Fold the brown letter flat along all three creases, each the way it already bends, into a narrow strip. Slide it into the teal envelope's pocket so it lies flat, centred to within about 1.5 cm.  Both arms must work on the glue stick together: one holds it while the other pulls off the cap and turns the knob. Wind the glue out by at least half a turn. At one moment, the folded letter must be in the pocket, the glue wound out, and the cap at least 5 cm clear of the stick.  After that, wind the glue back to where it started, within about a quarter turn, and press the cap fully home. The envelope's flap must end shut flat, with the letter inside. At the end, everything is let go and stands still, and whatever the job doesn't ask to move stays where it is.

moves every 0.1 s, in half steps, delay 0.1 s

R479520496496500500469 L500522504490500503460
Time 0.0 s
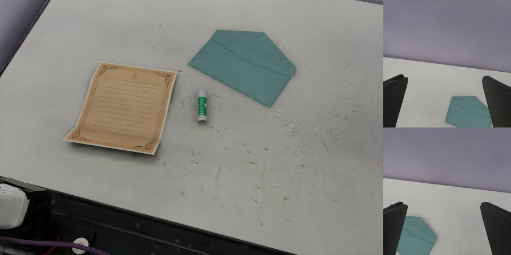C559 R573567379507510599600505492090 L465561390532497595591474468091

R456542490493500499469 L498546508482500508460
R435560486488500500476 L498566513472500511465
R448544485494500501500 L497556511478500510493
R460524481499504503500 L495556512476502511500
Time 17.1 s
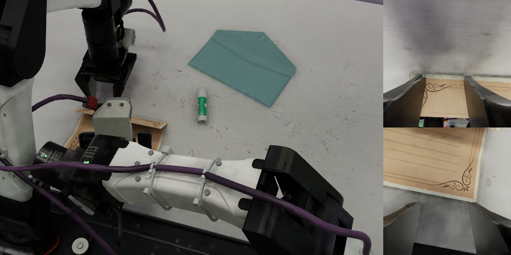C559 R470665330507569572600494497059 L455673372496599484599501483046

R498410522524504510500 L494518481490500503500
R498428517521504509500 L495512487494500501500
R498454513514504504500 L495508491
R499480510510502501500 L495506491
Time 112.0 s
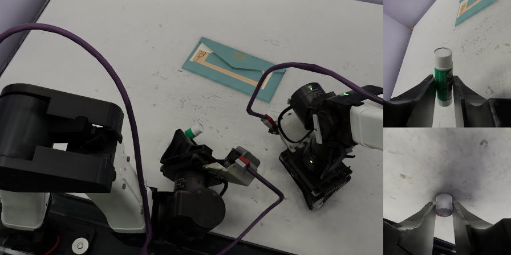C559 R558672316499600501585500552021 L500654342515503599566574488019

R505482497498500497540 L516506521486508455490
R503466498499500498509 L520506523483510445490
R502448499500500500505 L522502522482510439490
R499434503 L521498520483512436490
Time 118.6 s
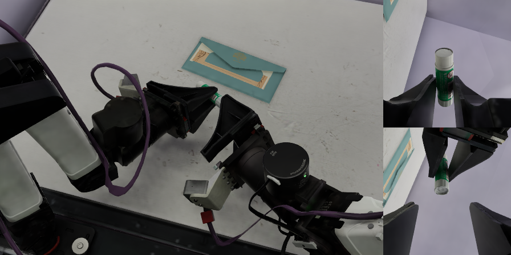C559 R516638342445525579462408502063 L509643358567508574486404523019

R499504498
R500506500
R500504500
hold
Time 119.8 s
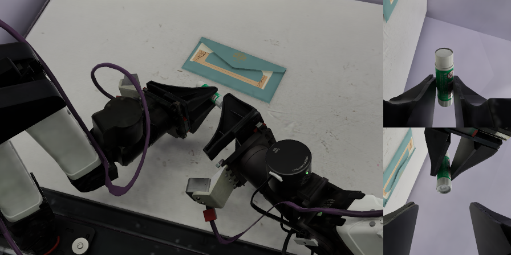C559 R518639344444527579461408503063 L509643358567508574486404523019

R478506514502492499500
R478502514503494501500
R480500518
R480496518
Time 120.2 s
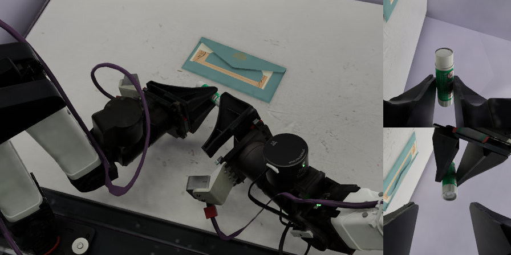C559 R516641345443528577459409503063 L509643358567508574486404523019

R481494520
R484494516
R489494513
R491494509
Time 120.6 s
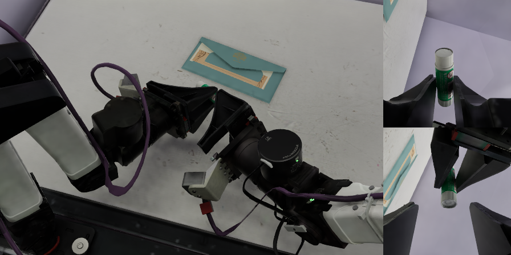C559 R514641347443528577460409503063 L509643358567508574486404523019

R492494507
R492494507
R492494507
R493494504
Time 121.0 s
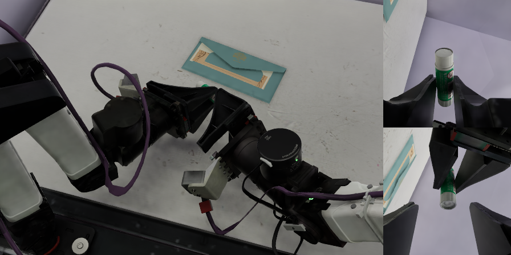C559 R514641347442527577460408502063 L509643358567508574486404523019

R495494503
R498496501
hold
hold
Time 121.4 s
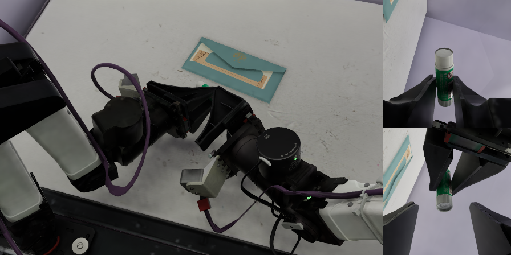C559 R513640348442525577461408501063 L509643358567508574486404523019

hold
hold
R502504499499500498460
R502502499499500498460
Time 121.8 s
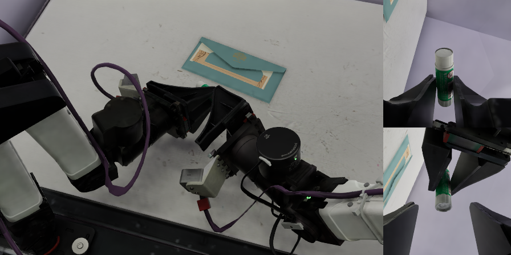C559 R513640348442525577461408501039 L509643358567508574486404523019

R500502500499500498460
R502504499499500498488
R502502499499500498493
R500502500500500500495
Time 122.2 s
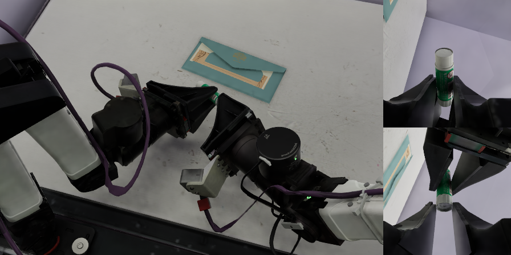C559 R513640348442525577461408501019 L509643358567508574486404523019

R500502500500500500495
R500502500500500500495
R500502500472512536505
R500502500444524573500
R500502500420536607500
R503502496405540625500
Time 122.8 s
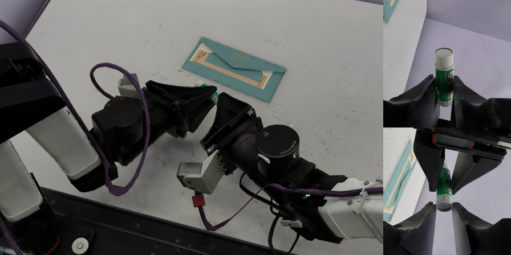C559 R513640349442525577482403518019 L508643358565508575486404523019

R503504494398544633500 L504500495
R505504493394544638500 L504500495
R504506491392546639500 L504500495
R501506490392544639500 L503500496
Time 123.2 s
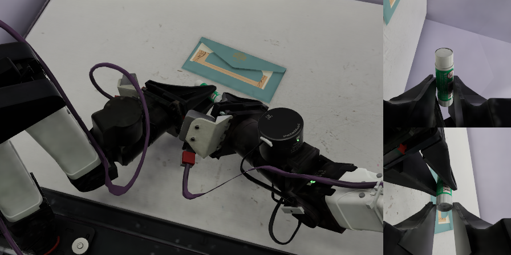C559 R513640349442525577544429555019 L508643358565508575486404523019

R501508490390546640500
R500508488390546640500
R500508488390544640500
R499508487390544640500
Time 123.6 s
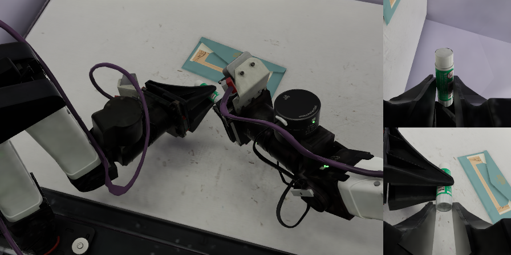C559 R513640349443524578581501559019 L508643358565509575486404523019

R498508485390542640500
R497508486392542639500
R497510486392542639500
R495510487393542640500
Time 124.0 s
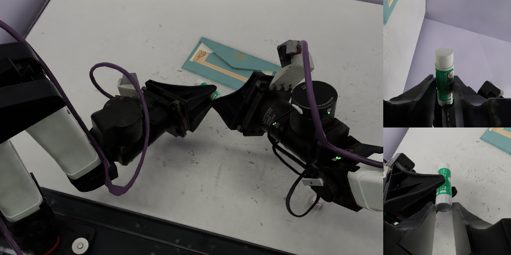C559 R514639349443526578566571524019 L508642358566508575486404523019

R495510487393542640500
R495508487394542642500
R495506487422530606500
R497502490449518568500
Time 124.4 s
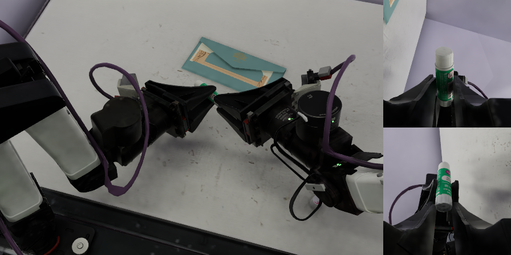C559 R514640349444527578510596474019 L508643358566508575486404523019

R497502490474508535500
R497502490486504519500
R499504489492500511500
R499506489495500507500
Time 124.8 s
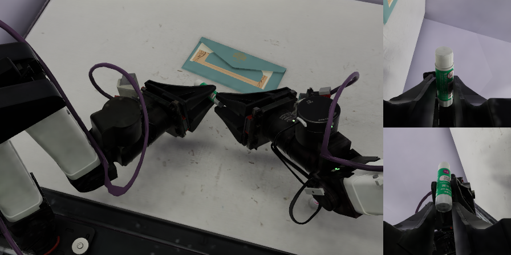C559 R514640349443528577496593464019 L508642358566507575485404523019

R500504491
R498504492
R497504495 L500502504
R497504495 L500502504
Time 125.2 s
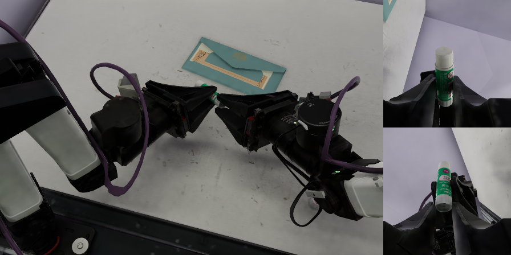C559 R514640349443527577493592463019 L508642358567508574486404523019

R495504496 L498502505
R495504496 L498502505
R496504497 L500502504
R496502497 L500502504
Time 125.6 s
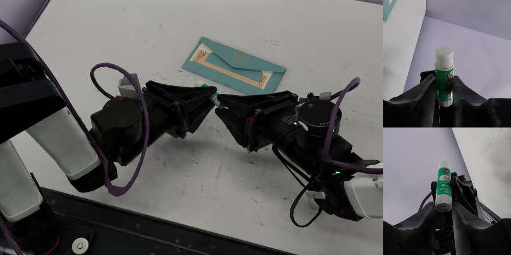C559 R514640349443527578493593463019 L508642358567508574486404523019

R496502497
R496502497
R496502497
R498502497
R498500497
R498500497
R498500497
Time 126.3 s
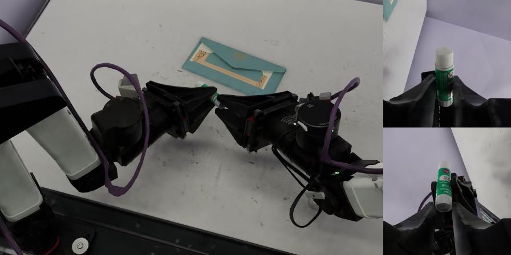C559 R514640349443527578494593463019 L508643358567508574486404523019

R496500497
R496500497
R495500496
R495500496
R495500496527486462500
R496500497555474426500
R496498497578462394500 L498496501
R496490497590456378500 L498488501
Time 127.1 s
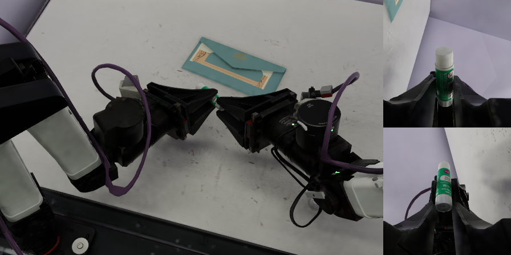C559 R514642349444528578519596479019 L509645358567511574488404525019

R496488497596454368500 L500484500504500495490
R496490497598452365500 L500484500504500495490
R496492497600452364500 L500484500504500495490
R497492499600452364500 L498486501
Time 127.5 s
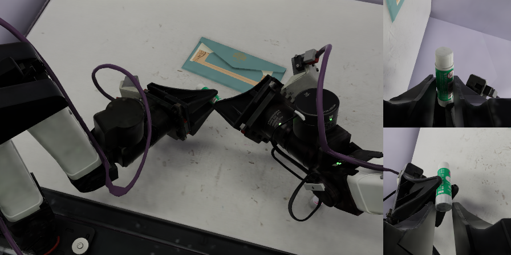C559 R514641349445527579571565527019 L509644358567511574488404525019

R499494498599452362500 L500486500
R499494498599454362500 L500486500504500495490
R502494499599454362500 L500484500503500494490
R503494501597456363500 L500484500503500494490
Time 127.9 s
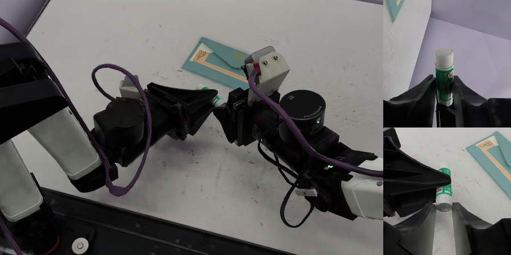C559 R514641348444526579577481561019 L509644357567511574489404524019

R503494501597456363500 L498484501503500494490
R504496503598456365500 L498488501
R504500503598456365500 L498492501
R505504504598458365500
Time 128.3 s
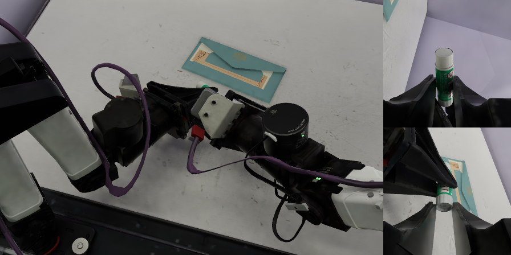C559 R513640348443525578537423552019 L509643358567508574487404523019

R505504504600458364500
R506502506600460364500
R507502505573472402500
R507500505545484438500
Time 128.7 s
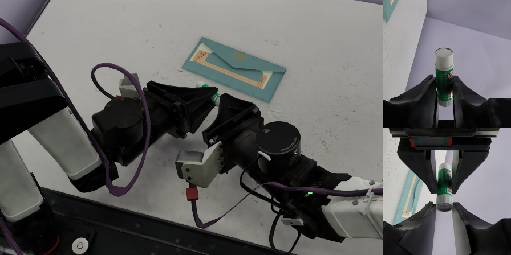C559 R513641348442526577473404512019 L509643358567508574487403522019

R506498503522494469500
R505498504511498487500
R505500504506500494500
R506502503
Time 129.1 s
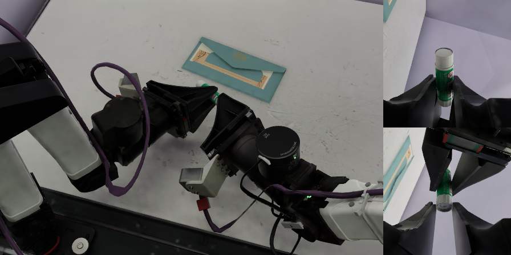C559 R513640348442526577460408501019 L509642358567507574486403522019

R506502503
R506502503
R505502504
R505502504
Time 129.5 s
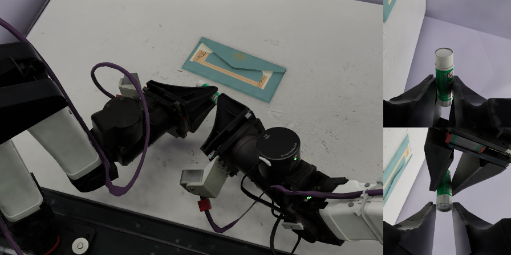C559 R513640348442526577460408500019 L509642358567507574486403522019

R505502504
R505502504
R505502504
R504502503
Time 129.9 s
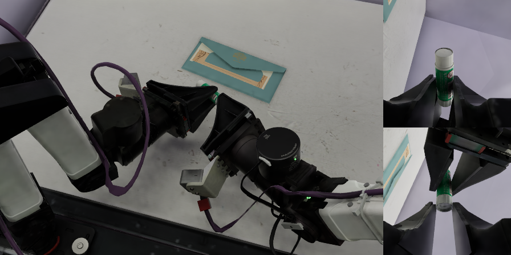C559 R513640348442525577460408500019 L509642358567507574486403522019

R504502503
R504502503
R504502503
hold
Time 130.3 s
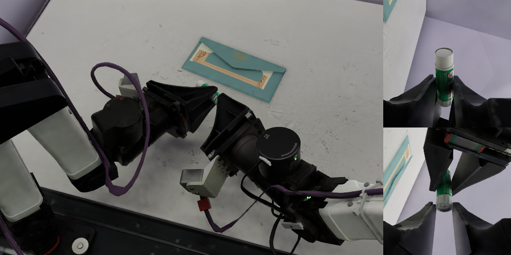C559 R513640348442525577461408501019 L509643358567508574486404522019

hold
hold
R503500498500502500538
R505498497500502500538
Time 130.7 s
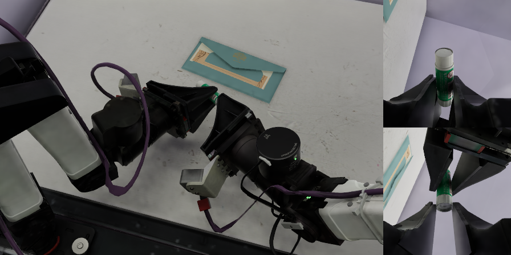C559 R513640348441525577461408501026 L509643358567508574485404523019

R519492480499502498530
R533484465
R544476455492516502500
R543466453484528509500
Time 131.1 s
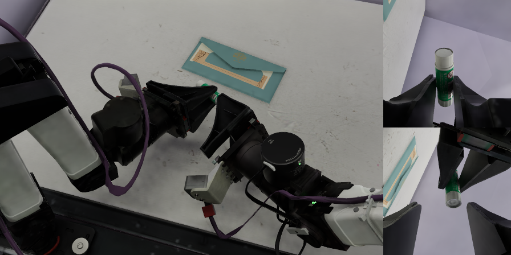C559 R516641344441528576460408503056 L509642358567508574485404524019

R540470457474538510500 L507504496513498515490
R551488460465546508500 L511506496523496528490
R568496466462552505500 L518506495532496537490
R577494466463556507500 L520508495536494544490
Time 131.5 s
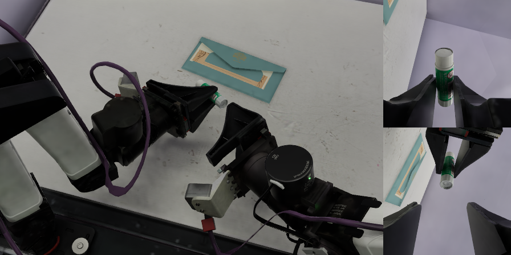C559 R519638336448535578468407520056 L509642357566506575491402516019

R579496469464556506500 L520514498538492547490
R576500471464556506500 L516520500538490552490
R573502475464556506500 L513522499538488552490
R571502476464556506500 L512522500537488553490
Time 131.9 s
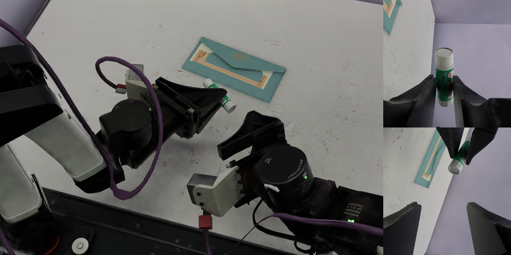C559 R526639332463548580480412543056 L513641356563504577510400498019

R572500473466554505500 L512524500538488555490
R574498472467554507500 L510526501536488556490
R577500470466552505500 L507524501536488556490
R580502471466552505500 L506528499535488558490
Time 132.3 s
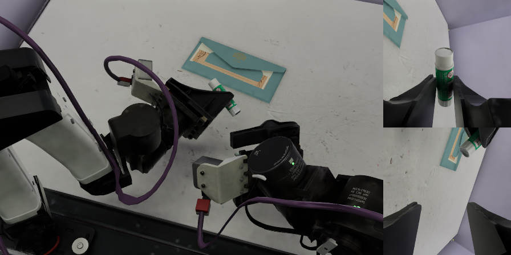C559 R533640328476561576496422562056 L515640355560502580530406481019

R583502472468552504500 L503530498535486558490
R580504471466552505500 L503530498533486559490
R576508469464550506500 L501532497533486559490
R571508467463548504500 L499536498533486562490
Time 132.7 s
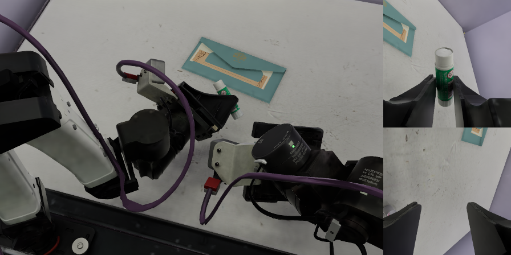C559 R542642325489572568516433573056 L516640354556500583549419467019

R566510467463546504500 L498540497531486563490
R562510467462544505500 L497538495531486563490
R558512468463542507500 L496536493529486564490
R553512468463542507500 L494536494529486564490
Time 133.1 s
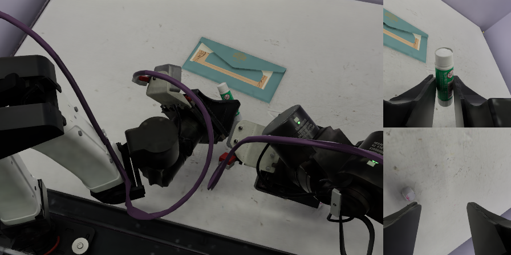C559 R550645322498583555536449578056 L517640352552499585567438459019

R549514468463542507500 L492536493528486567490
R543516471463540507500 L491538491528486567490
R540522473463540507500 L489536488528486567490
R535526473463540507500 L488536486527486568490
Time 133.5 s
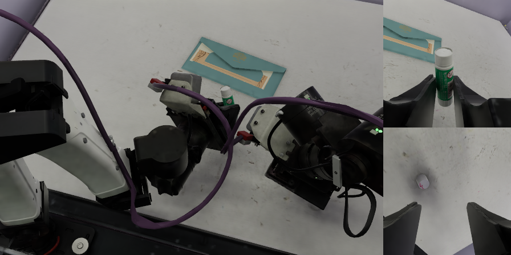C559 R555650319503592539555466576056 L518641350548499588581462455019

R527532475464540509500 L486532487527484568490
R519534480464538509500 L485528485526484566490
R512538484464538509500 L484530484527484568490
R508538489464538509500 L481532483525484569490
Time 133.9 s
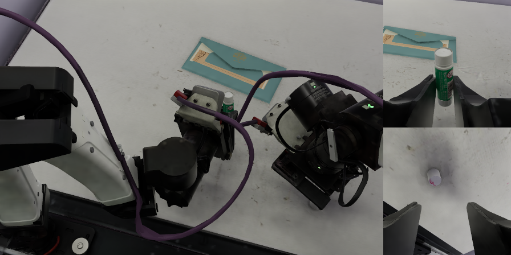C559 R558658317503598521571483568056 L517641347543499590589489457019

R506534490468536509500 L481530483524486567490
R504526491472534507500 L482522485522486559490
R502518495478528506500 L485520485518488552490
R501504497486518503500 L487520489513490539490
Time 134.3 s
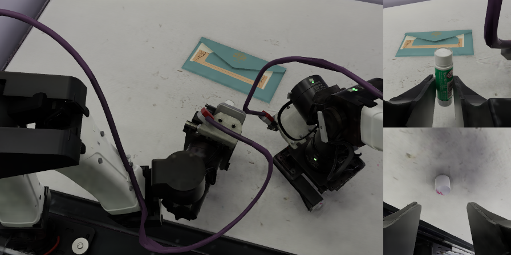C559 R558665316501600504583497556056 L516642345539499592591516462019

R503494498492510502500 L488518486513492539490
R504484500 L488520484512492542490
R507484501 L492518482512492542490
R508484502 L492518482513492543490
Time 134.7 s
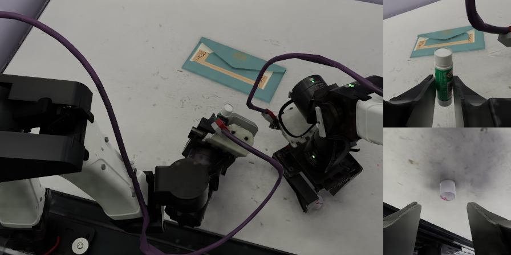C559 R558667315498600501585501552056 L515642343536499593589530466019

R508482502 L489522481514490545490
R510484501 L487524480514490549490
R511488496499498494500 L488520484510492538490
R509494492497498495500 L492516491507494526490
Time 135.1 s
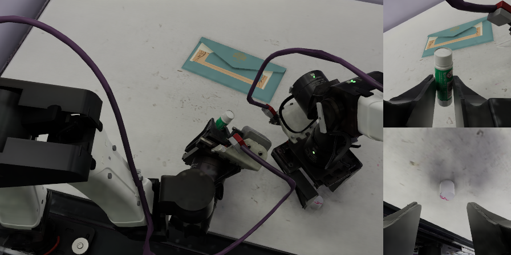C559 R557665317498600502586501552056 L514643340534499594584546470019

R508498493 L494516497504496519490
R506498499 L498516497503496514490
R505498502 L500518496502498512490
R502498503 L500518496501498511490
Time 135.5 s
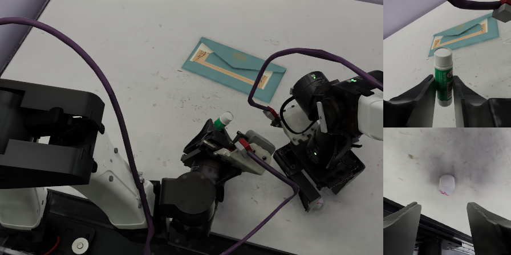C559 R558665315500600500586500552056 L514643340532499595582550473019

R500498504 L500516496500500509490
R500498504 L500510496
L501506497
L499506498
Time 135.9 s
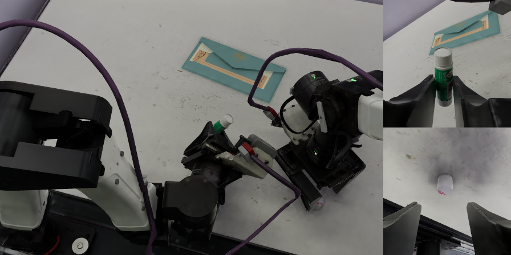C559 R559665315500600500585500552056 L514644340532499595581552473019

L500504500
L500504500
hold
hold
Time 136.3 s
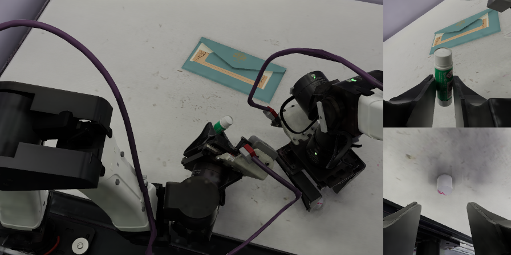C559 R559665315500600500585500552056 L513645340532500595580553473019

hold
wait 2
R500514500
R503526501
R503530501
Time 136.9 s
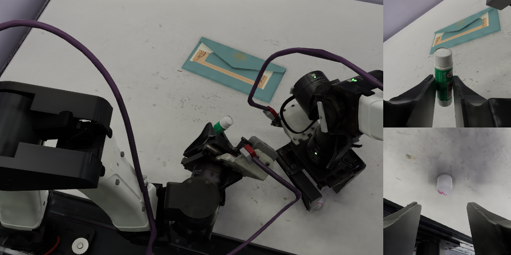C559 R558665316500600501585500552056 L513645340532500595580553473019

R503538498
R505540493
R506542490
R508544489494500497500
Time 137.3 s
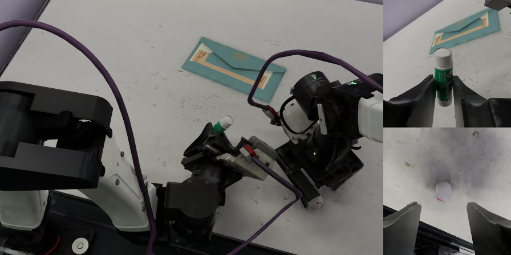C559 R558667317499600504585499552056 L513645340532500595580553473019

R507546487494500497500
R507546487492500498500
R507544487492500498500
R507538487494500497500
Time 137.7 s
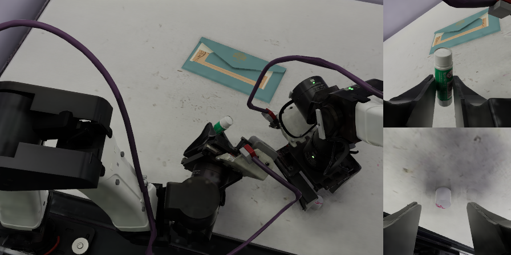C559 R558669317499600504585499553056 L513645340532500595580553473019

R507532487494500497500
R507528484492500498500
R506526485491500496500
R507526484491500496500
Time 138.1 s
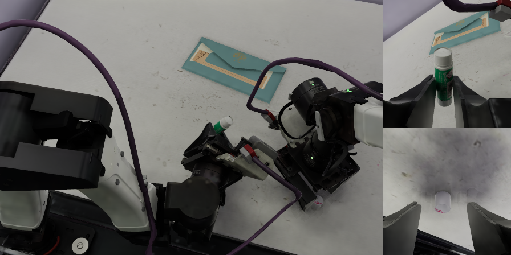C559 R558670317499600504585499553056 L513645340532500595580553473019

R507526484491502496500
R506524485494502497500
R506514490
R503506496
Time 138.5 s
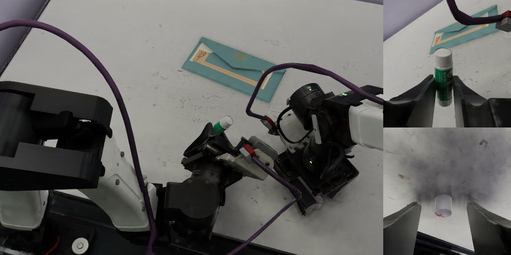C559 R559673315500600500585500553056 L513645340532500595580553473019

hold
hold
hold
hold
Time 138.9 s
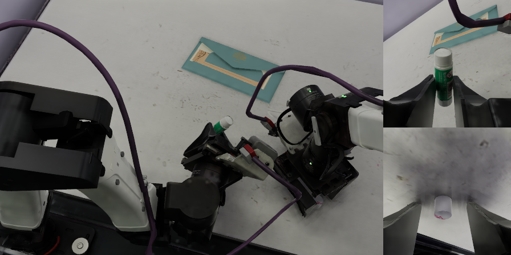C559 R559674316500600501585499553056 L513645340532500595580553473019

hold
R499498498498500501460
R500498500498500501460
R500498500498500501460
R500498500500500500481
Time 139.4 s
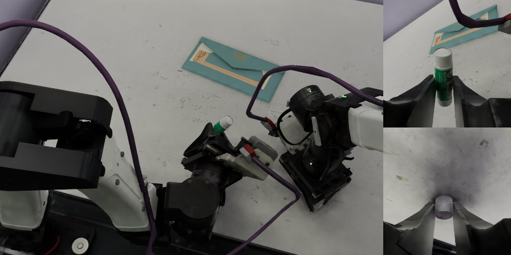C559 R559674316500600501585499552019 L513645340532500595580553473019

R497498499500500500481
R497498499500500500481
R497470499498500508490
R497440499498500517490
R496408500498502524490
R491380505500500532490
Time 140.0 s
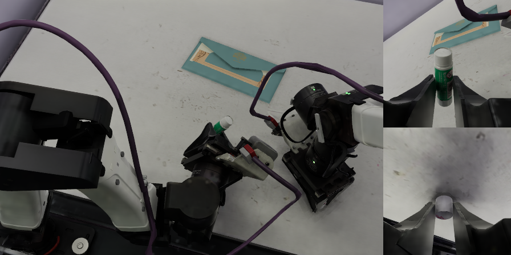C559 R561668316496600499587504549019 L513645340532500595580553473019

R485362502501498534490
R484356493497496536490
R477362488495494535490
R471366489493494536490
